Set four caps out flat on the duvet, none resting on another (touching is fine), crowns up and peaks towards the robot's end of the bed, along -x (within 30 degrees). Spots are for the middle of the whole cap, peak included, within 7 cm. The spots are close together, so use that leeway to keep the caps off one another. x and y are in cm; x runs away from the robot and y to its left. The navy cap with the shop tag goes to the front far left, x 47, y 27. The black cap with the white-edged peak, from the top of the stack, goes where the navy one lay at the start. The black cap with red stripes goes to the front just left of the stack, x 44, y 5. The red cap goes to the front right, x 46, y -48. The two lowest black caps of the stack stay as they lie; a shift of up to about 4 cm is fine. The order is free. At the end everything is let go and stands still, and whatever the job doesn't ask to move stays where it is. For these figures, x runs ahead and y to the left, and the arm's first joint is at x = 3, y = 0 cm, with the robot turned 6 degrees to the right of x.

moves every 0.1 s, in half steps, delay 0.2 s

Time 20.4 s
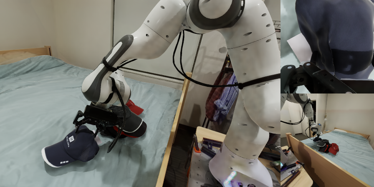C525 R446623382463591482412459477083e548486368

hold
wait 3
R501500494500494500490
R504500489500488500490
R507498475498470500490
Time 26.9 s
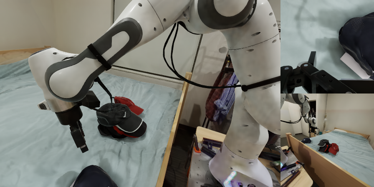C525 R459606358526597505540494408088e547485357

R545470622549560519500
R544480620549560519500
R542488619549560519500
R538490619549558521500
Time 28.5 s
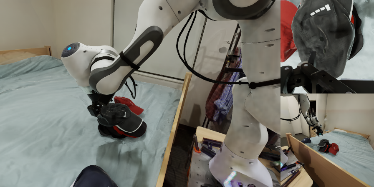C525 R469598404522586546466551421088e555478356

R504502499
hold
hold
hold
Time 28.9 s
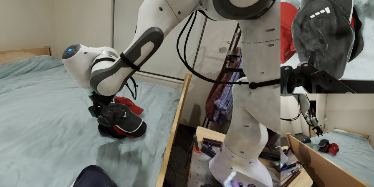C525 R470598404523586546467551421088e555478356

R494510511
R489522520502500500500
R487546534
R482566545503500503500
R484574548
R486574546
R488560538
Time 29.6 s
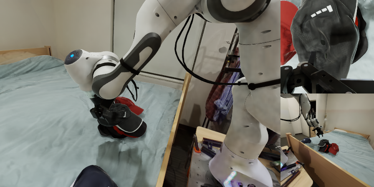C525 R470605409523585548467553422088e552481357

R489548532
R488534526
R487526522
R488520518
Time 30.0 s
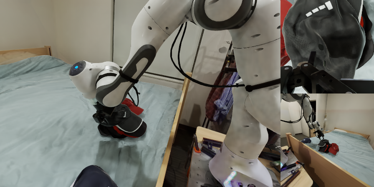C525 R471613413523585548467553422088e548484359

R486518515
R487512512
R486510509
R486506509
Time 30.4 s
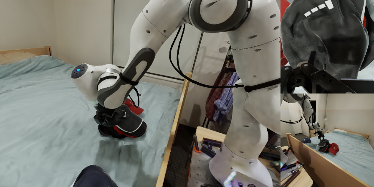C525 R471615414523585548467553422088e547485359

R486506509
R486506509
R486506507
R488506508500500502460
R491504502500500502460
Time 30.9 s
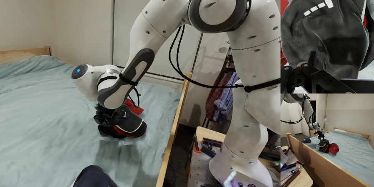C525 R470616415523585548467553422088e546486360

R494504499498500500460
R497502497498500500460
R499500496500500500460
R503498497500500500460
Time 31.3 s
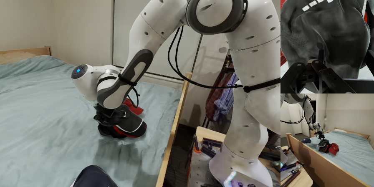C525 R469616416522585548466552422062e546486360

R503500497500500500460
R503498497500500500460
R503498497
R503498497
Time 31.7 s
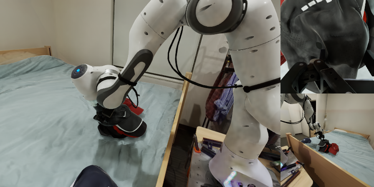C525 R469616416522585548466552422062e546486360

R503498497
R503498497
R502490498
R504482499
R504458499
R504434499
R506414499
R508400500
R510412500
R515430499
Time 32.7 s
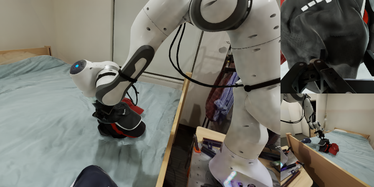C525 R468609416521585549465553423062e549484360

R515458497495498495490
R517478496495500495490
R518490494495500495490
R518492494495500495490
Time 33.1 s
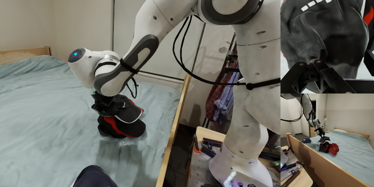C525 R467601416520584550465554423062e552481359

R515492495495500495490
R515492495495500495490
R513492497495500497490
R509492498
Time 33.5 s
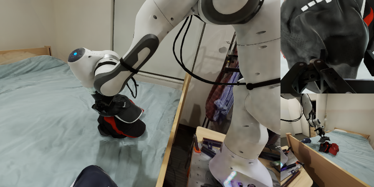C525 R468601416521585549466553423062e552480359

R508492500
R506496501
R503498503
hold
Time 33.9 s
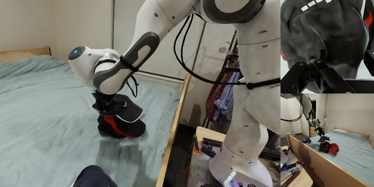C525 R469600415522585547466552422062e553480359

hold
hold
hold
hold
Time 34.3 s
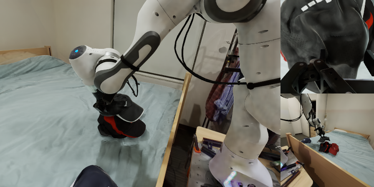C525 R470600415522585547466552422062e553479359

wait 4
R488502489
R478500479497498503490
R453498451494494507490
R428494427492492510490
R401488401487490514490
R382488384484488515490
R372498380484486515490
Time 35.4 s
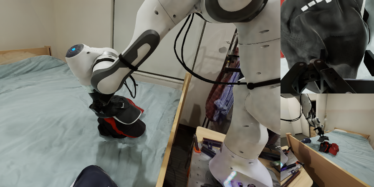C525 R463599407517588544466547419062e553480358

R370510382484486515490
R374540393487488514490
R376564400487490512490
R380590411487490512490
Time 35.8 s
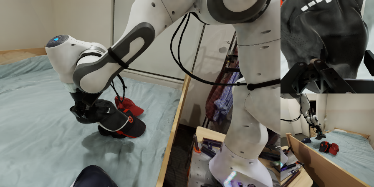C525 R447596387507593537468537413062e549483355

R383610415487492512490
R392616423488494510490
R397618429490494510490
R414608445492496509490
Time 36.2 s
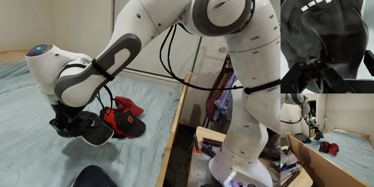C525 R433608374500595530472529409062e541491353

R428598456494498507490
R448580474497502505490
R462566486
R471548492
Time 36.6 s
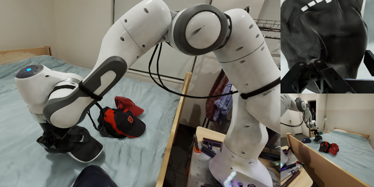C525 R425622367497596527474525407062e533502353

R477536493
R478524495
R482518496
R483516494
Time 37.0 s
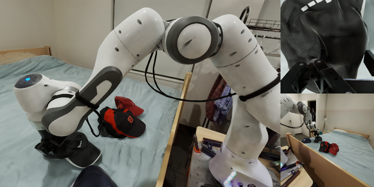C525 R423627366496596526474524406062e531506353

R485514495
R485516495500504502526
R487516495500504502526
R489514496500502502526
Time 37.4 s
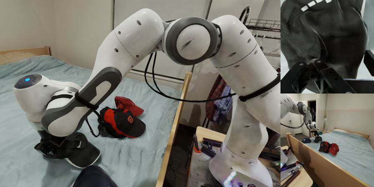C525 R423627366496596526474524407062e530507353

R491512496500502502520
R495506497500502500511
hold
hold
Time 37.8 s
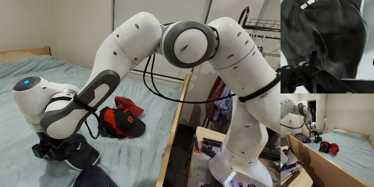C525 R421629366495596526473524407088e529508352

R504496501
R506498501
R506498501
R506498501
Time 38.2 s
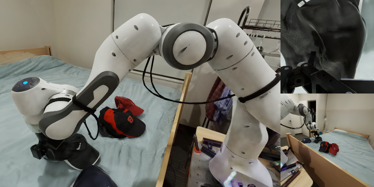C525 R421629366495596526472524407088e529509352

R506498501
R506498501
R504498501
hold
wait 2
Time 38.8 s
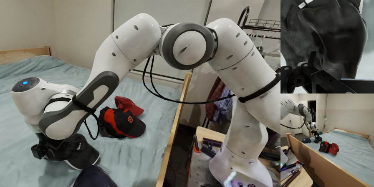C525 R421629366496596526472524407088e529509352

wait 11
R503490497
R504480493
R508454491
R515434489500496500500
R541420507499490496500
R566416525498486491500
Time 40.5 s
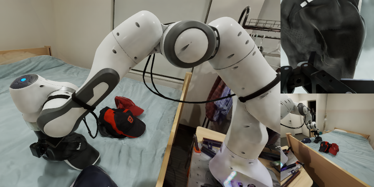C525 R421624365496596526472524407088e531506352

R604426559497478487500
R629438587493472484500
R651450606492468482500
R658456614492466482500
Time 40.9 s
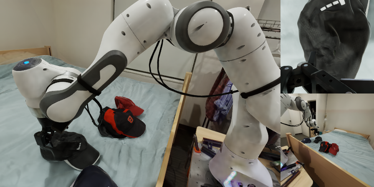C525 R429613371499597526481525405088e538496355

R658462610491466484500
R655464605491464486500
R652472600491464486500
R650476600490462488500
